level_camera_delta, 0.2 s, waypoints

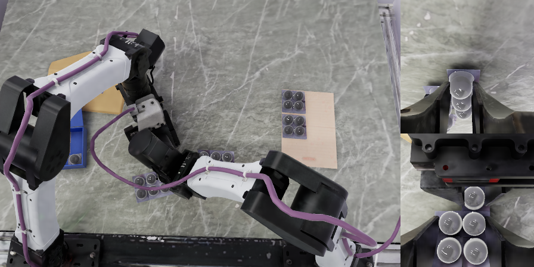R -115 802 280, -38 52 76, 89 -1 45, 50. L -119 807 317, 1 100 -3, 89 1 45, 23. Camera 833, 1 94 33, 100 -1 0

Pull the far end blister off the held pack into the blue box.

R499498501500500501495 L488493521502500501493
